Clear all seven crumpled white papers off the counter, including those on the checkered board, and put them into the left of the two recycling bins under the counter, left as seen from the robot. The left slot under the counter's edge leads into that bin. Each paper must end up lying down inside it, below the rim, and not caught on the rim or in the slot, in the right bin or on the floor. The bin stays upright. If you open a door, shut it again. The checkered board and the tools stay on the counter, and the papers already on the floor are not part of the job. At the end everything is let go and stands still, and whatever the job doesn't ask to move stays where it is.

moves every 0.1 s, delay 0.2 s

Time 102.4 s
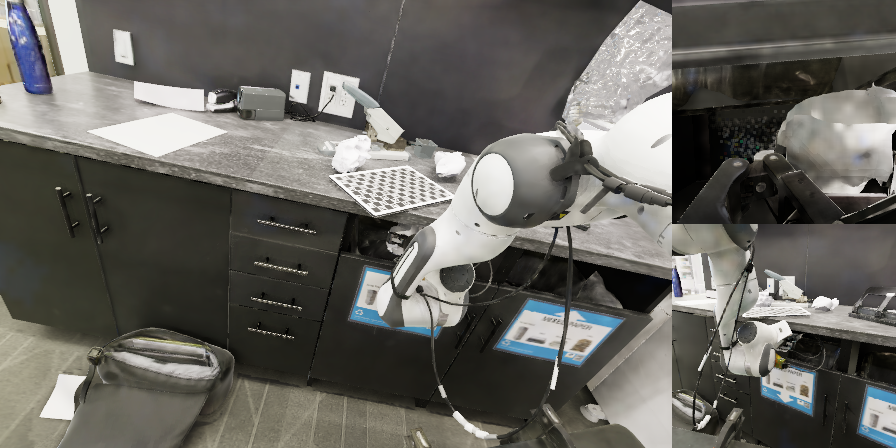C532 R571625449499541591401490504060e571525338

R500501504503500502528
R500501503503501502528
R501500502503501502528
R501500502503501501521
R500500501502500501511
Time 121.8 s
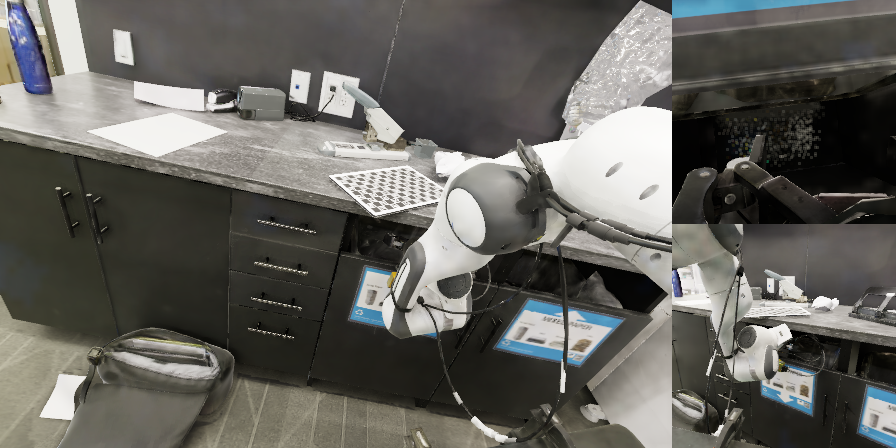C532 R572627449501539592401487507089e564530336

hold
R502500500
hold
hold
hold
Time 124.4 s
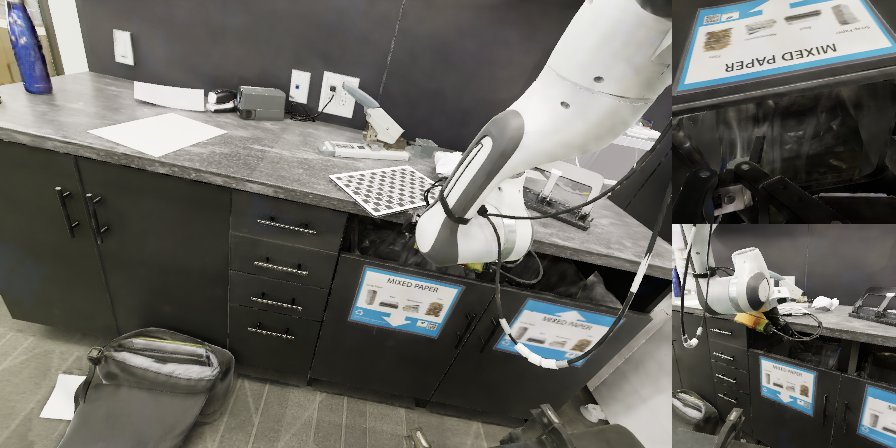C532 R575606416504588547404491525089e575469316

R526434520496488498500
R527443536499487496500
R522460541501487496500
R517474543502488497500
R513483543502489498500
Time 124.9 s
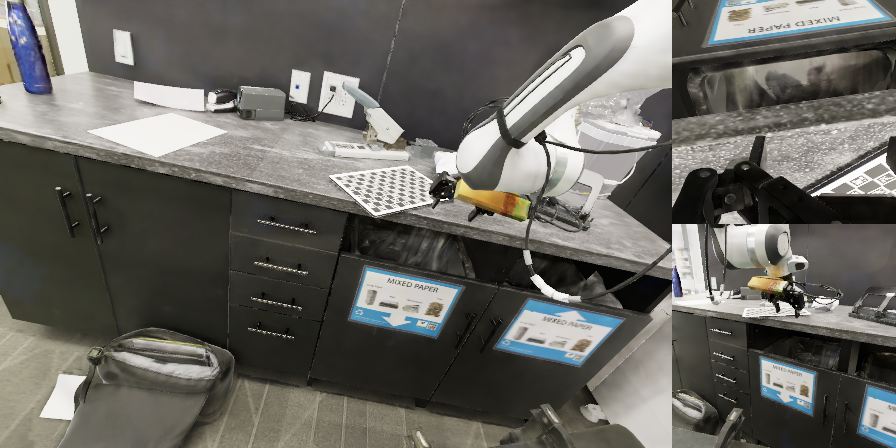C532 R586582424500590543402492518089e588458306

R507492533502491499500
R507495536502492500500
R508495539503493501500
R511492545504493501500
R509493538503493500500
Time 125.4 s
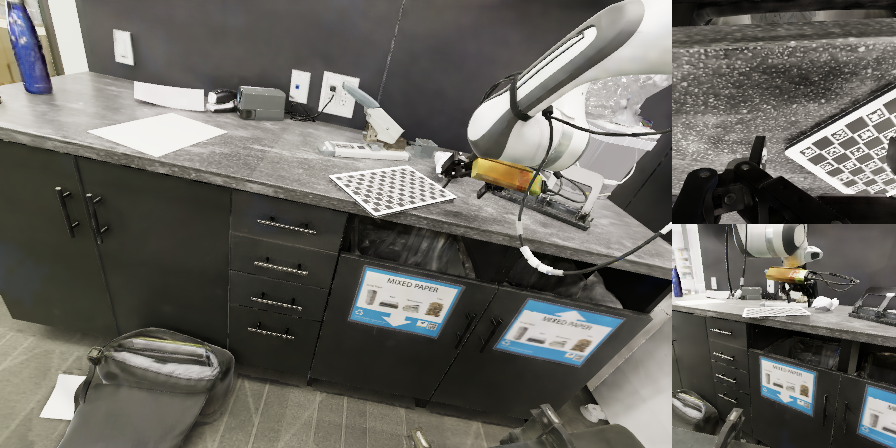C532 R591576437498589546401492510089e593461310

R510493540504494501500
R510493542505494502500
R511492547506494503500
R509494539505494503500
R510494541506495503500
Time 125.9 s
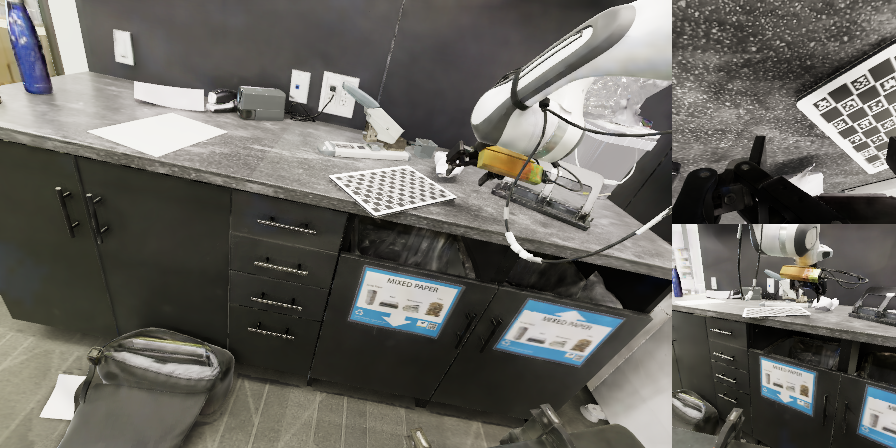C532 R596573451494586551401490506089e598467315

R511493543507496504500
R511492546507496505500
R510493540506496505500
R510494537507497505500
R508494534507497504500
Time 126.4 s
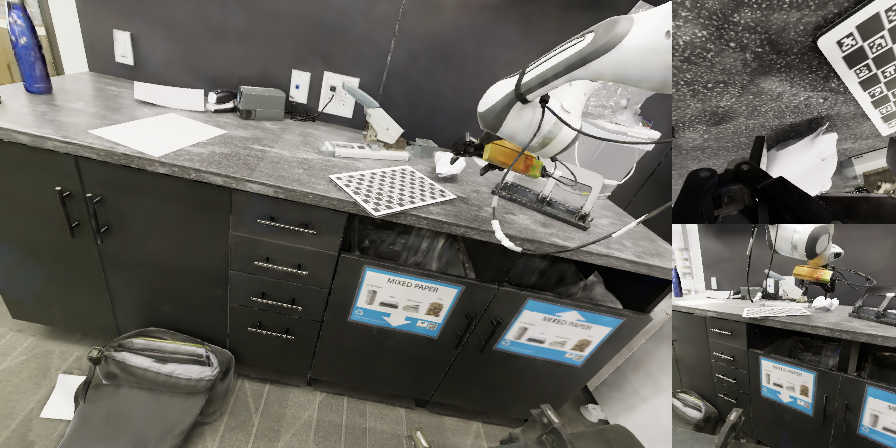C532 R602570464488582556401484503089e604474321

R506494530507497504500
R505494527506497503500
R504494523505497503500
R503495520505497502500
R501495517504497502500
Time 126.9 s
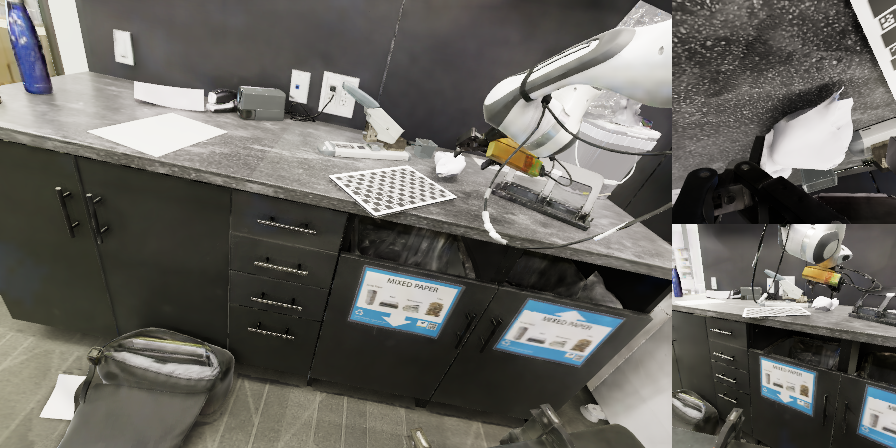C532 R605568473484577561402478502089e609481325

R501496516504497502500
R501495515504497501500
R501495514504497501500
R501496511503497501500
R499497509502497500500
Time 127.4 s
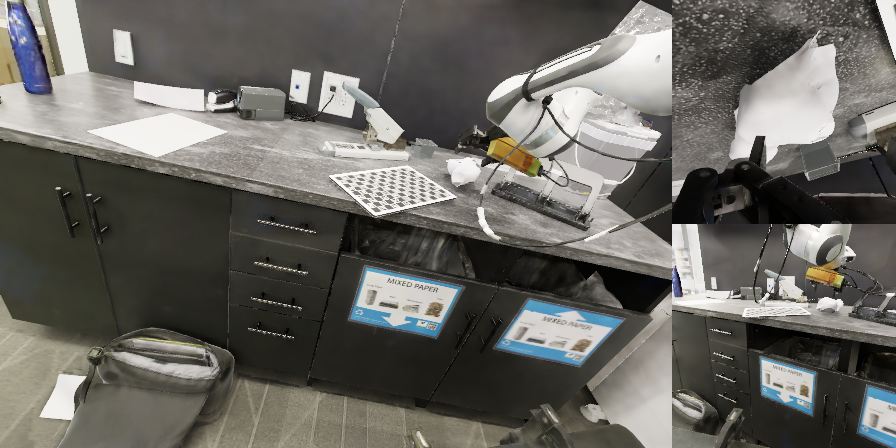C532 R607567477482575564403475502089e611484327

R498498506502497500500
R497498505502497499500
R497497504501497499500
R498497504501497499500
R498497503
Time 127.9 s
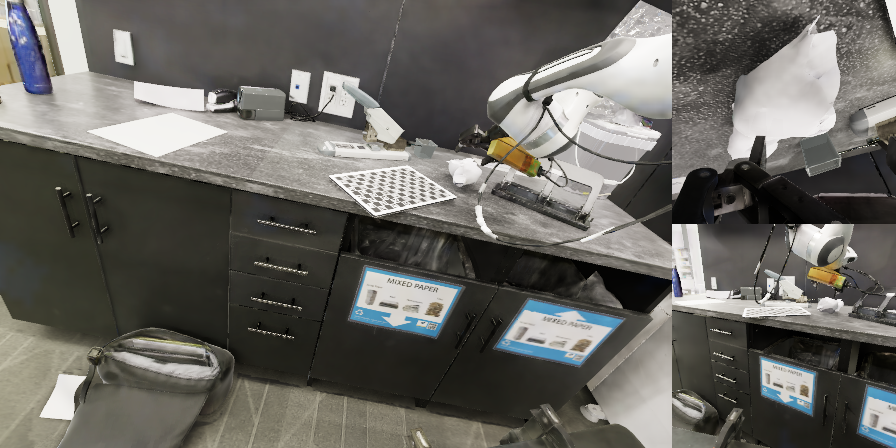C532 R607567478481574565403474501089e612486327

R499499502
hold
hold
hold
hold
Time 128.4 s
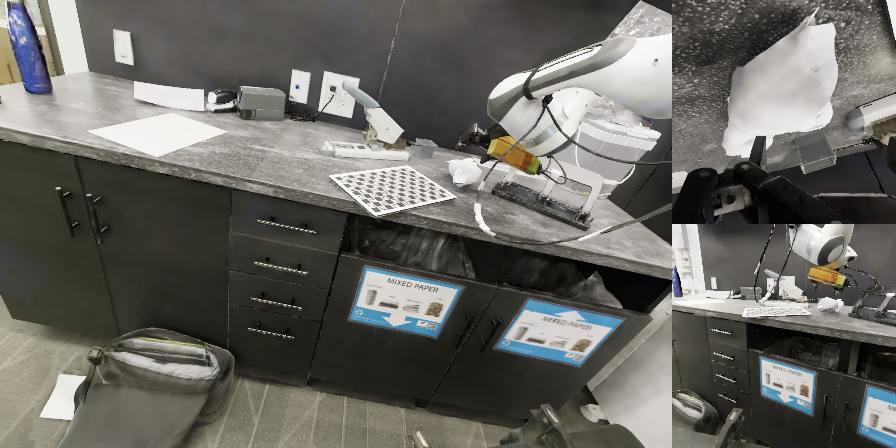C532 R607566479480573565403475499089e611486328

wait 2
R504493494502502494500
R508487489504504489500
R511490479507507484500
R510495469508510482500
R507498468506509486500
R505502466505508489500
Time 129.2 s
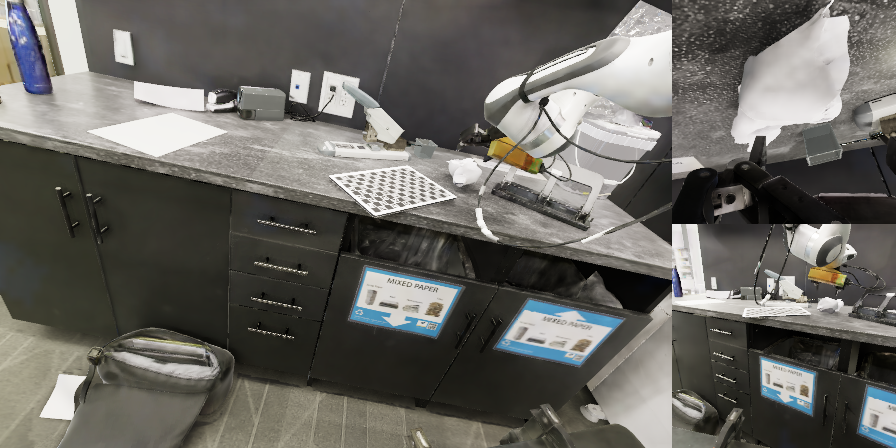C532 R609565478490571570401485501089e608484327

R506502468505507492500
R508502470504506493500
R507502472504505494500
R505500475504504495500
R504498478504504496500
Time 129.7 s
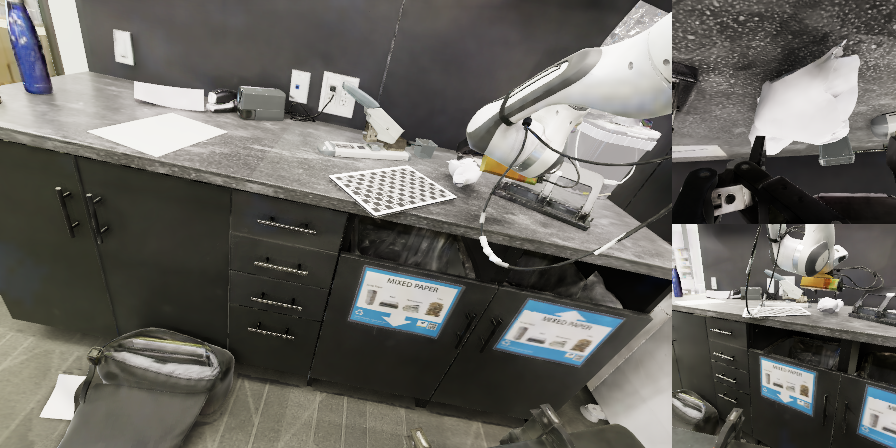C532 R610569471501568573400495506089e602480326

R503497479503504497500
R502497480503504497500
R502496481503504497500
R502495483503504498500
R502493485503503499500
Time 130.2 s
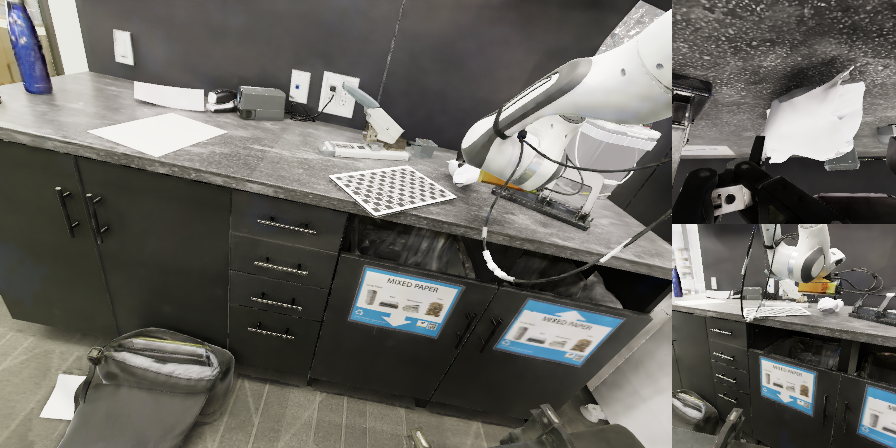C532 R610572468505566575400499508089e599478325

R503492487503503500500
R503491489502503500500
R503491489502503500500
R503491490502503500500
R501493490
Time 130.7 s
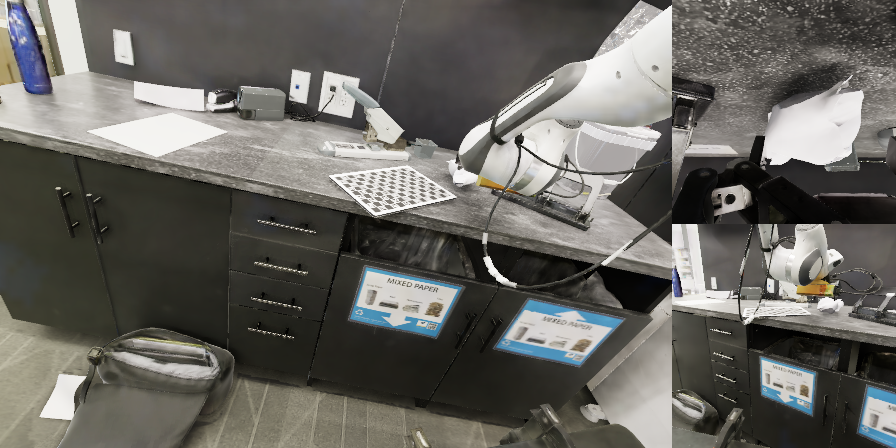C532 R610572466507565576400500509089e598478325

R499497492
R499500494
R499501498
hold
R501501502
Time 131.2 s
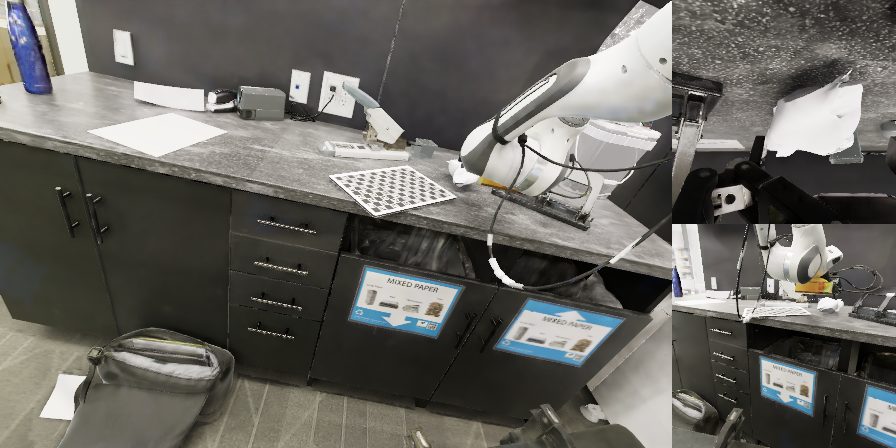C532 R611570463508564576401500511089e597475323

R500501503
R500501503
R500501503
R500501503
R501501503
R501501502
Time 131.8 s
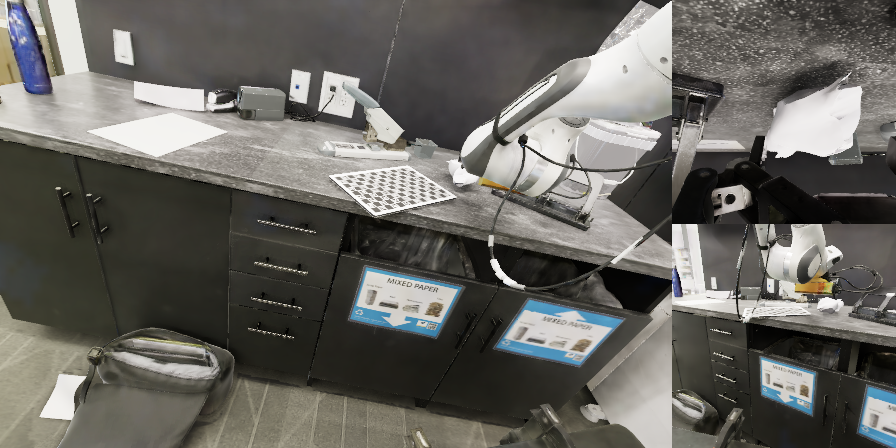C532 R611570463508564576401500511089e597476324

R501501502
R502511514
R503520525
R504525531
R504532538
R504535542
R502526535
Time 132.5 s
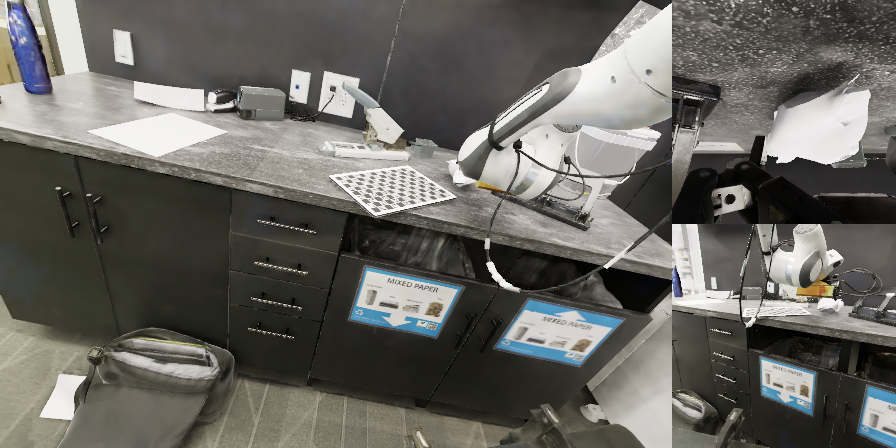C532 R612574468509564577401500511089e597481327

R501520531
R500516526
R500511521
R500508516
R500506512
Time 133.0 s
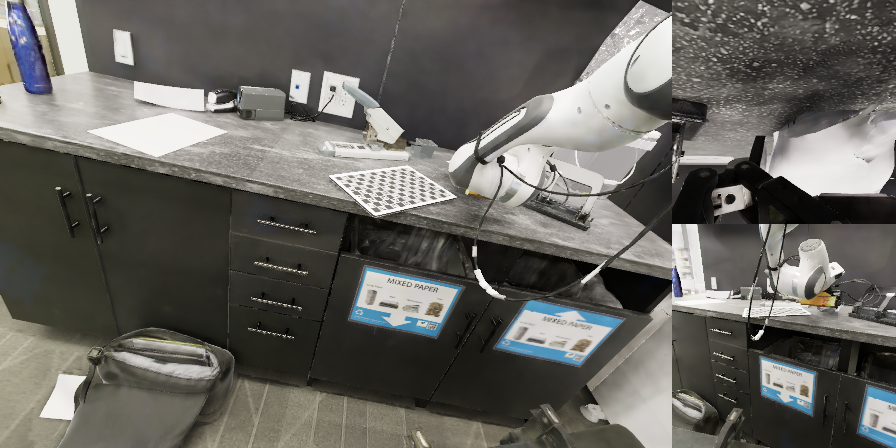C532 R613582477509563577401500511089e597492333

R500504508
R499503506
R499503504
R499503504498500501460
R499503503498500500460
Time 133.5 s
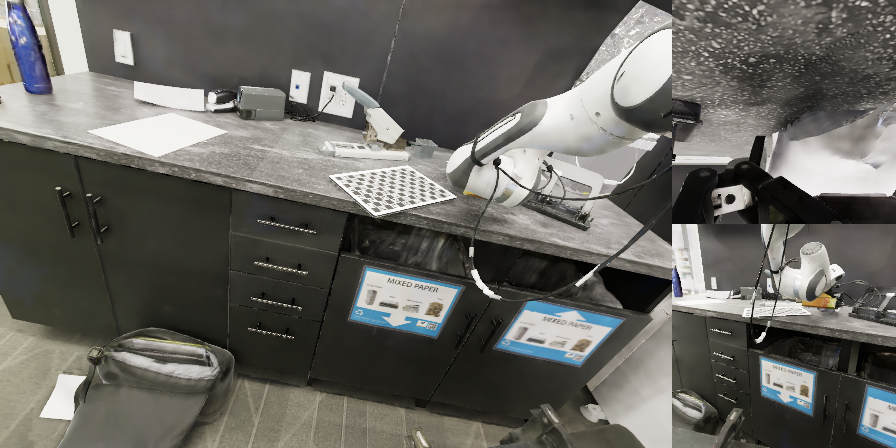C532 R613583479509563577401500511089e597495335

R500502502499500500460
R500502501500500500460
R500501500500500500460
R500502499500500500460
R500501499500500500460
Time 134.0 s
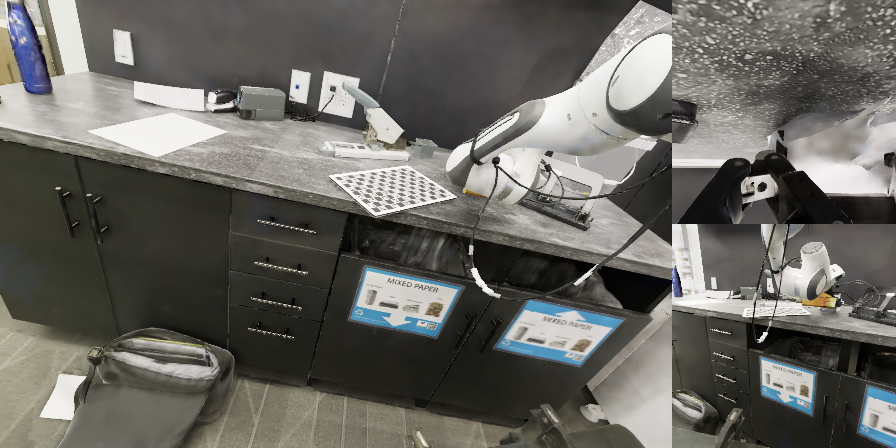C532 R612583480508564576401500511059e597495335

R500501499500500500460
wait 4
R500493499
R500486499
R500463499
R500442499
R500446498
R499460495
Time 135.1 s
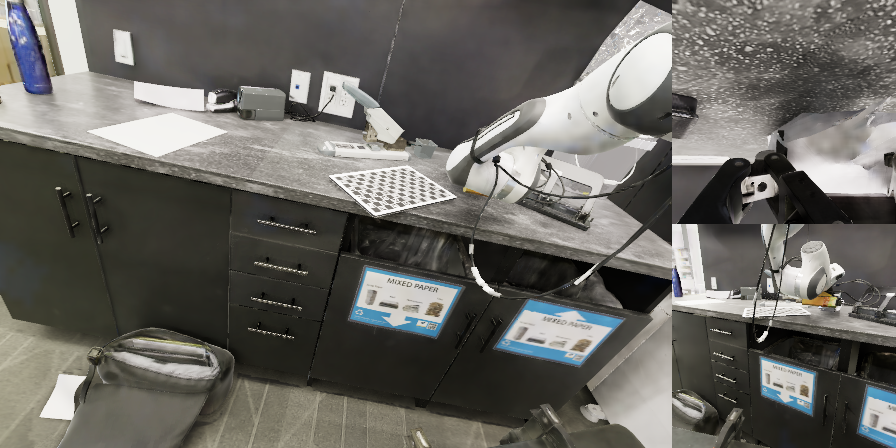C532 R613579481509563577401501511059e597494334

R499479492
R500494490
R500500489
R499498491
R499495494
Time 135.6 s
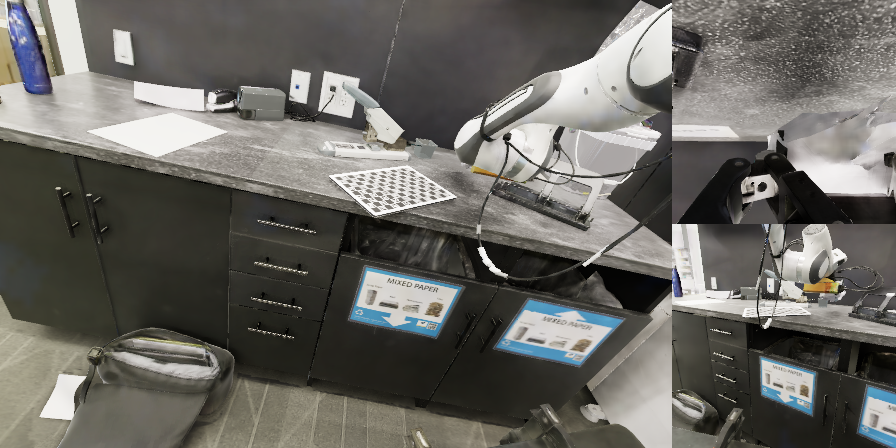C532 R613570482508564577401500511059e596488332

R499493497
R499495499
R500498500
hold
R500502501
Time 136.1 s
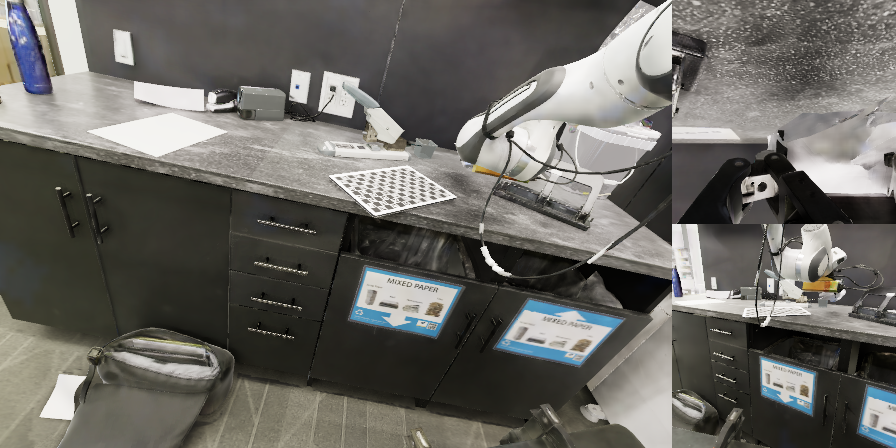C532 R612568480508564576401500511059e596486331

R500502501
R500501502
R500501502
R500501502
R500500502
R500500502
R500500502
R496501488501498498490
R492502474502497496490
R492502474502497496490
R489500463503496495490
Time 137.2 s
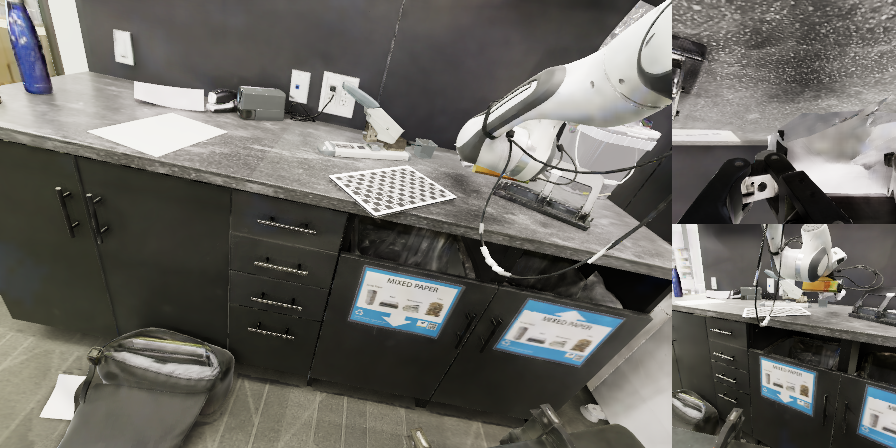C532 R612569478509564576401501511059e595485330

R487497456503495494490
R485496448504494494490
R487495457503495495490
R486494455502495495490
R486493452503495495490
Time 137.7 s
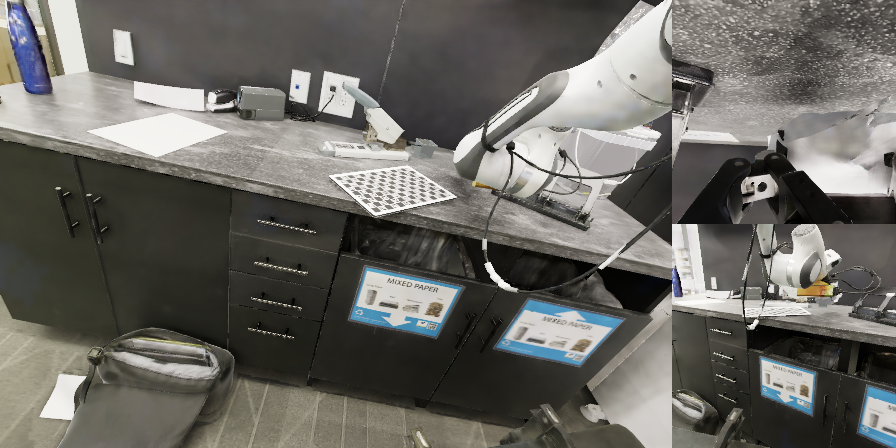C532 R609572467510562578400505508059e595479326

R484493447504494495490
R485494455503495496490
R484495453503495496490
R484494452503495497490
R482493447504494497490
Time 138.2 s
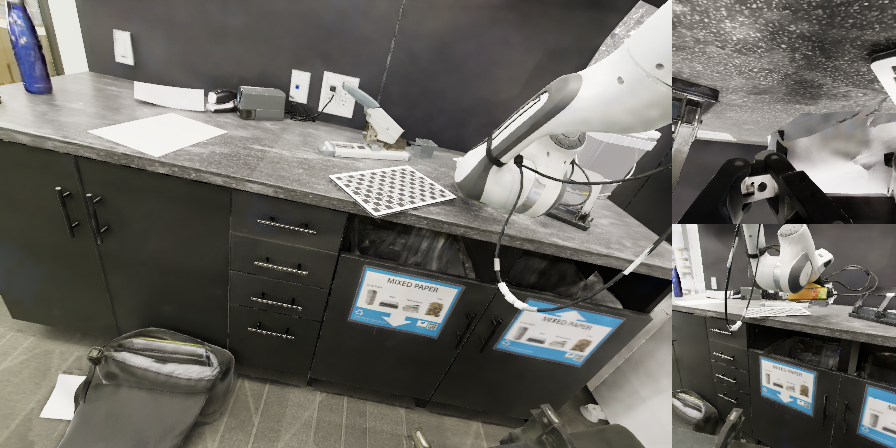C532 R606573453510560580401509506059e594473321

R483493456503494497490
R483494454503495498490
R483493453503495499490
R481494448503495499490
R483493457503496500490
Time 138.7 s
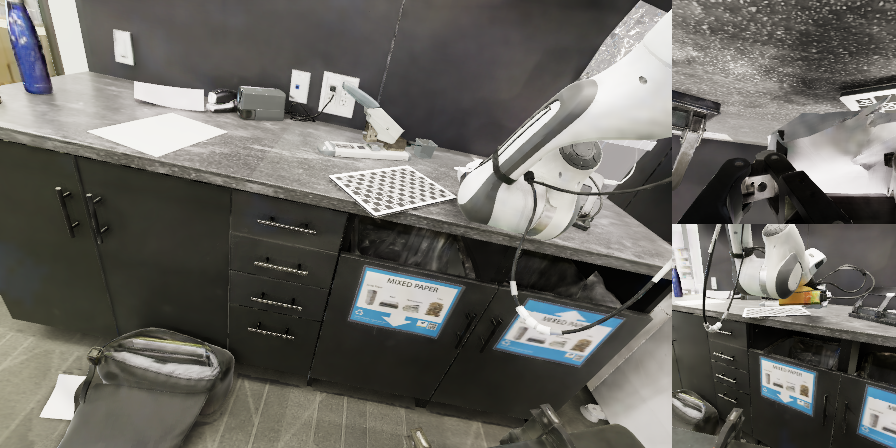C532 R603574439509558581401512503059e593468317

R483494455503496501490
R482494454503496502490
R480496450503496503490
R482495458502496503490
R482497457502497504490
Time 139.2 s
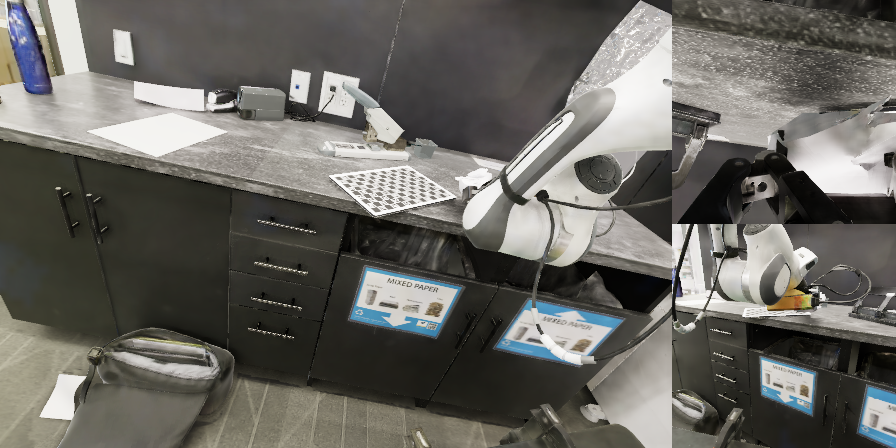C532 R600576424508557582401512501059e593464313

R482497456502497504490
R480499452502497505490
R482498461502497505490
R482502461500498506490
R482505461499498507490
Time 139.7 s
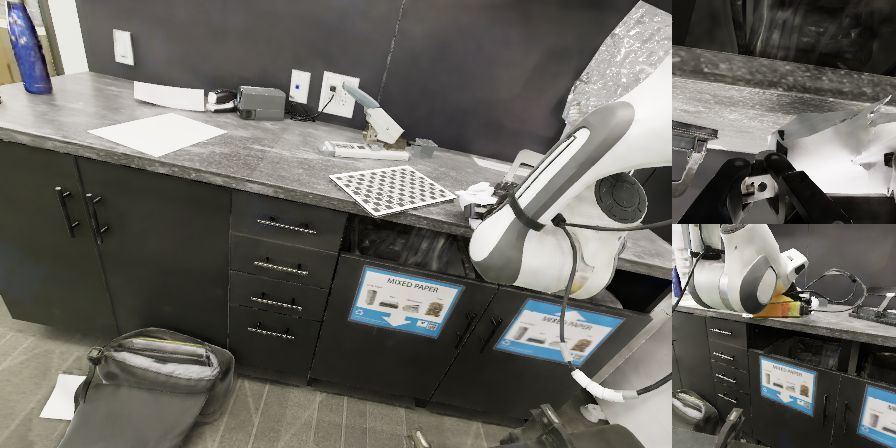C532 R596579409506558581400510500059e593462311

R481508458499499507490
R482515459498499508490
R482522462496500509490
R483528466495500510490
R485520477497500508490
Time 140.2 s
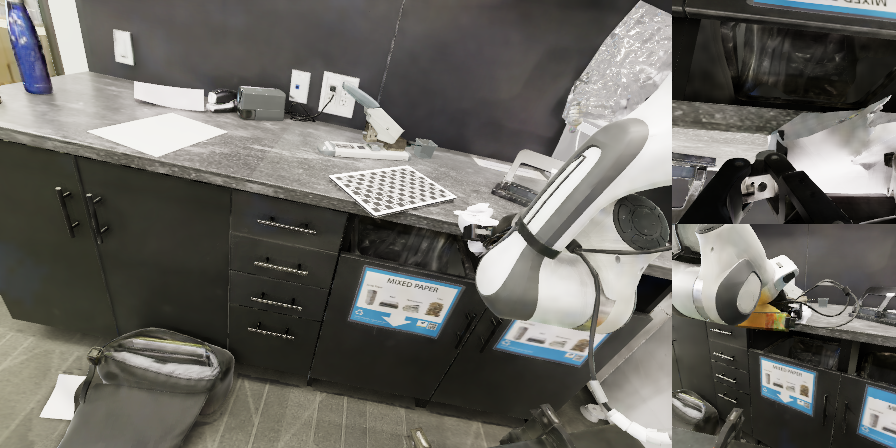C532 R593587395504563577400504501059e592462311

R487525487498501509490
R488531494497502509490
R488539498497502510490
R489531502498501509490
R490531514500501508490
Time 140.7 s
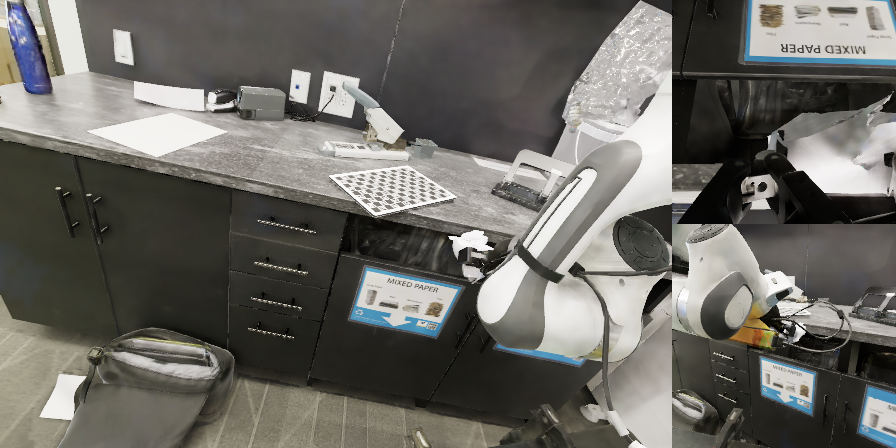C532 R591599387502570571400497505059e593467316

R492530525502502508490
R492533534503502508490
R491526530504501507490
R492524535506501507490
R493520541507501506490
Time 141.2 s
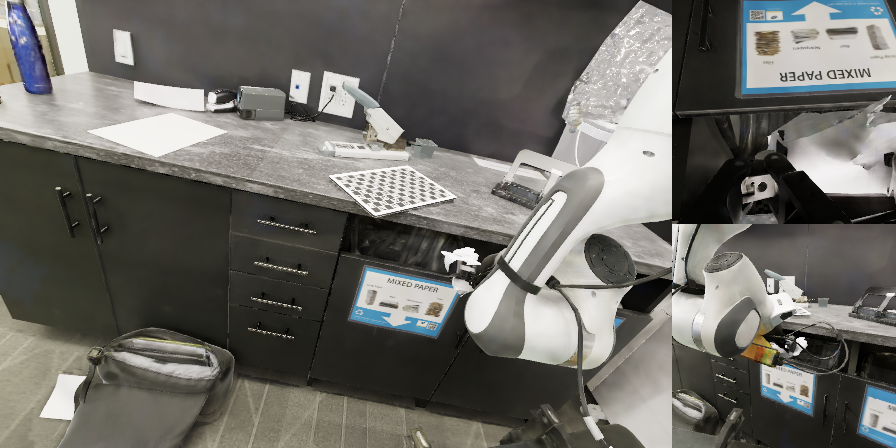C532 R592611392501572569401492509059e595476324

R494518548509501506490
R494513541509500506490e516535518
R495512543510500505490e516537518
R497511545511500505490
R498510550512500504490
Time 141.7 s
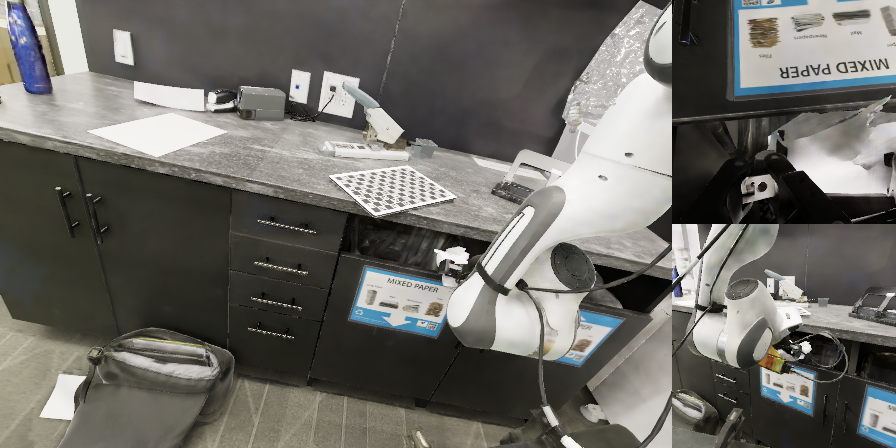C532 R593618404501569572401489511059e596487331

R497507542511499503490
R497507544512499503490
R497506546513499503490
R499506550514499503490
R501507553516500503490
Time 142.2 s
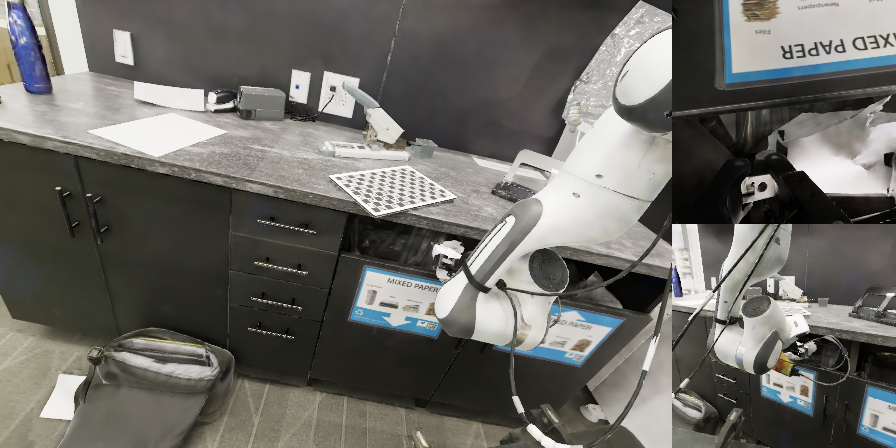C532 R595622418501564577402487512059e598498335

R501507551516500503490
R501507547515500503490
R499505535513500503490
R499502531512500503490
R498499527511500503490
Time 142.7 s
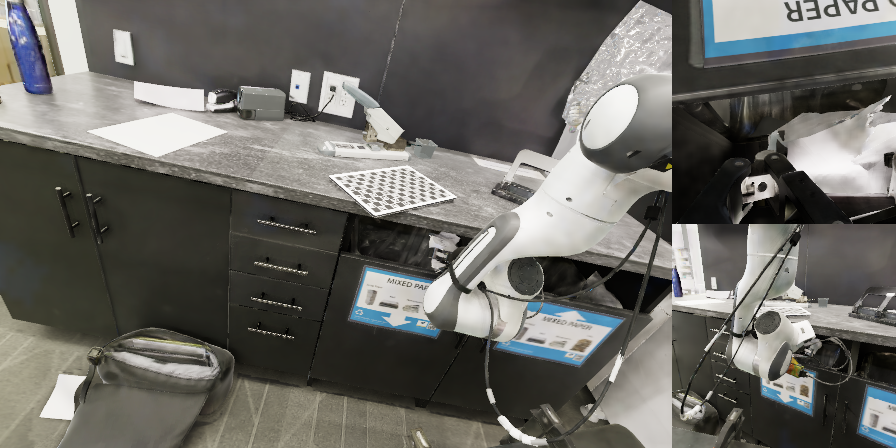C532 R597626434502555584402486512059e599510339

R498497525510500503490
R498496522510500503490
R497496519509500503490
R497496517508499503490
R497496515508499503490
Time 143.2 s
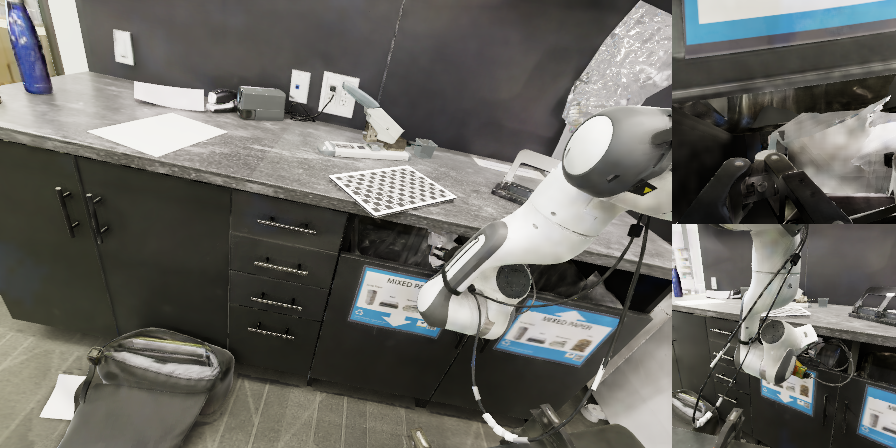C532 R599628441504550587402486512059e599518340

R497496515508499503490
R497496514508500503490
R497496511507500503490
R496496508506499503490
R496495505505499503530
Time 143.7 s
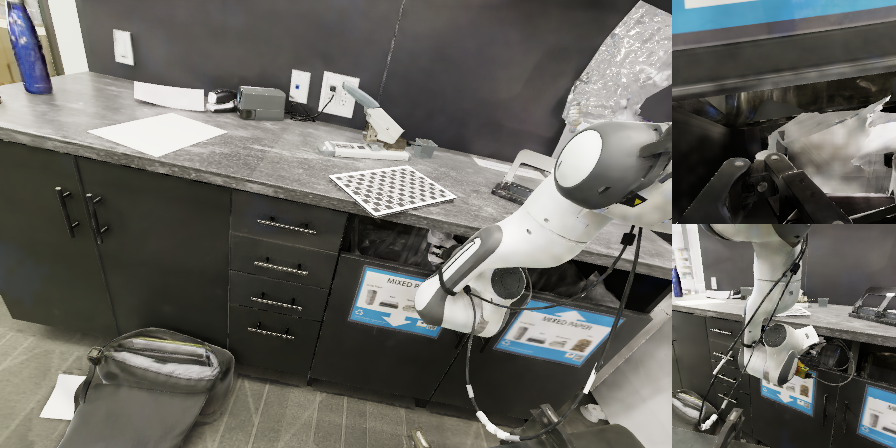C532 R599628445504547588402486512059e599521340

R495494504505499503530
R495494503505499503530
R495494503505499503522
R496495502504499503512
R498497501503500502500
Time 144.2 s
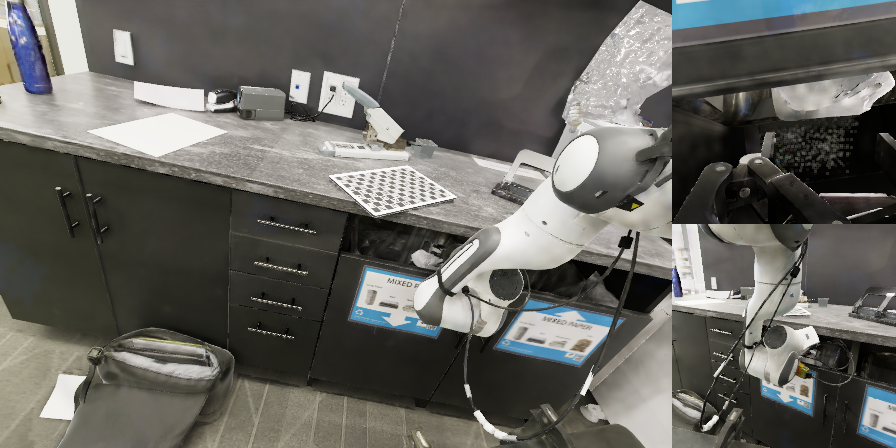C532 R599627446503545589402485511086e600523340

hold
hold
hold
hold
hold
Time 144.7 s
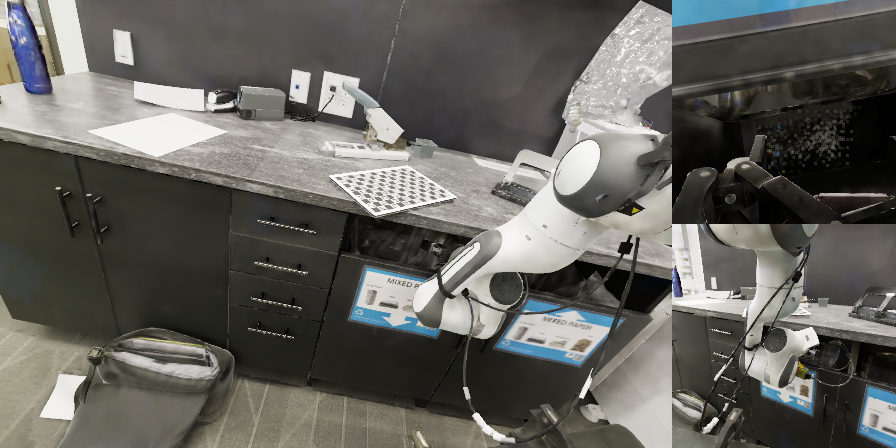C532 R598627446502542591402483511088e601524340

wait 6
R498502485494498498500
R497503471489496495500
R495500457483495493500
R495494448479493492500
R496490451479494492500
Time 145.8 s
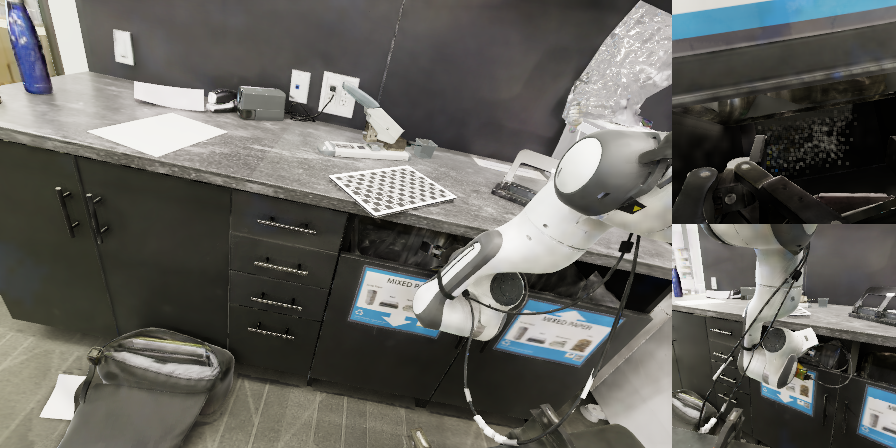C532 R597628442502546589402484510088e600520340

R497478443476494492500
R497469435473493491500
R497458427472494491500
R500463440478496493500
R500456436479497494500
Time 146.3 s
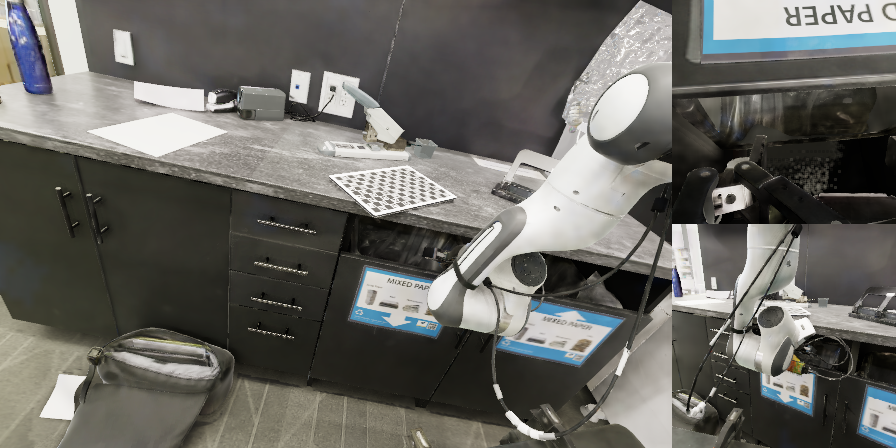C532 R595623427499565576400493505088e599500335

R501453434479498494500
R501446429479498494500
R501456443484499495500
R500450442486499497500
R501449439487499497500
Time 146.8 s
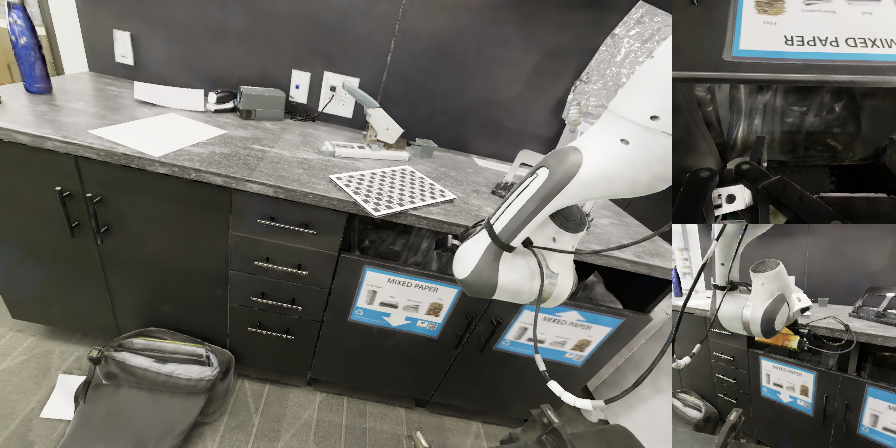C532 R594607412500578562400498503088e595473321

R501443435487500498500
R501455446490500498500
R500451444491500499500
R500467455493500499500
R500480465494500499500
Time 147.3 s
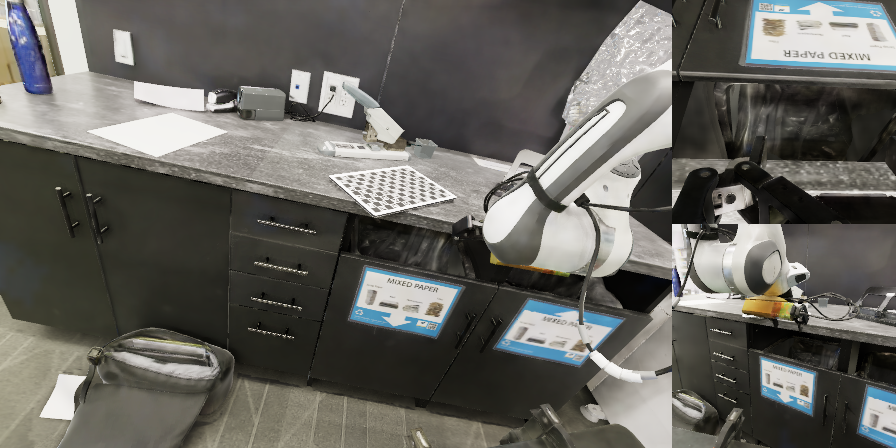C532 R593590398501584554400499503088e593455301

R500491475496501499500
R499499481496501500500
R499503485496500499500
R501503487496499499500
R502501490497499499500
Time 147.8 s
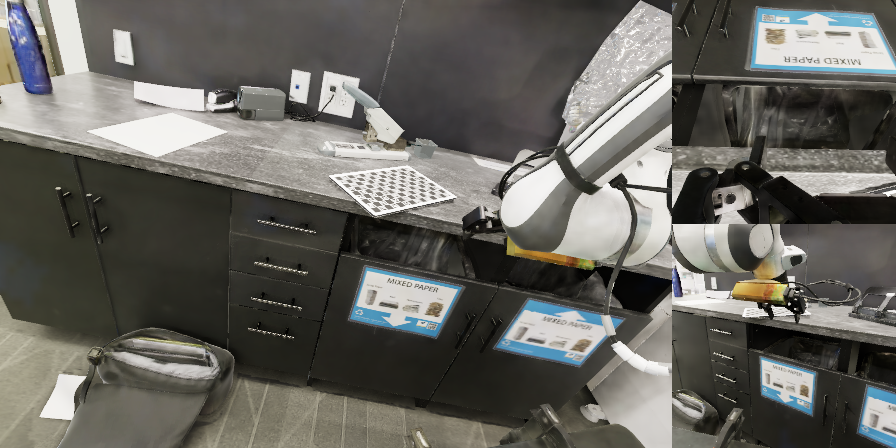C532 R593585392501585552400499504088e592449289

R501498494
R501497496
R501498498
hold
hold
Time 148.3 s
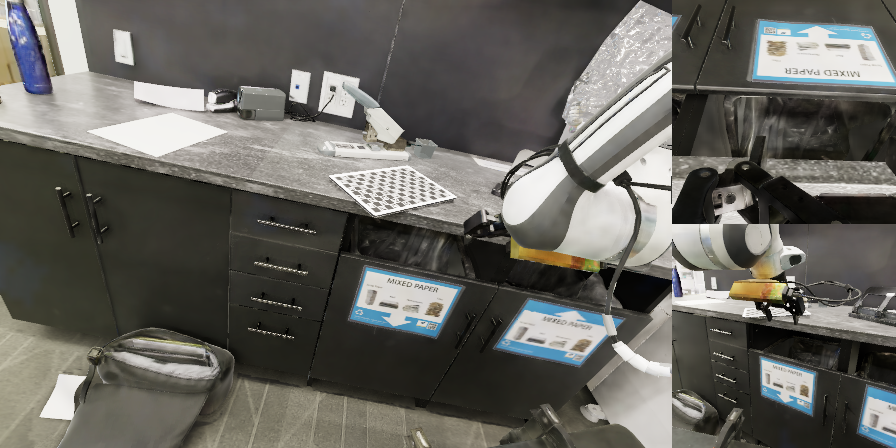C532 R593585389502587550400500503088e591449288

hold
R500501502
R500501502
R500501502
R500501502
R500501502
R500501502
R500501502
R500501502
R500501502
R500501502
R500501502
R500501502
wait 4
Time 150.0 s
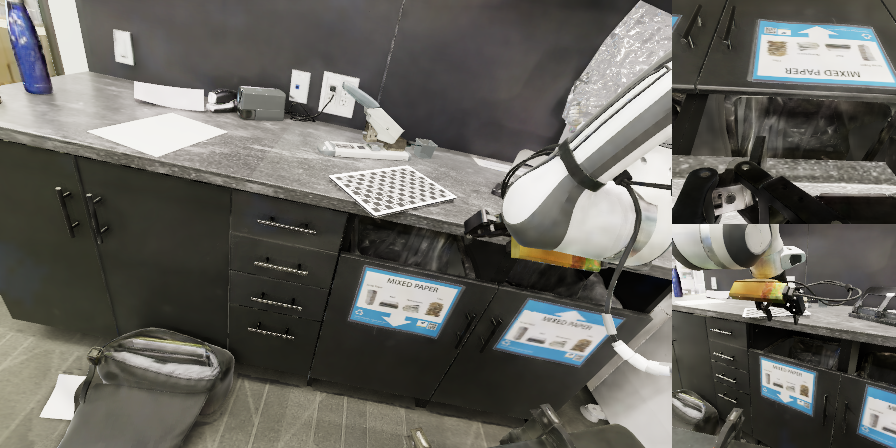C532 R593585389502587550400500503088e591449288

done
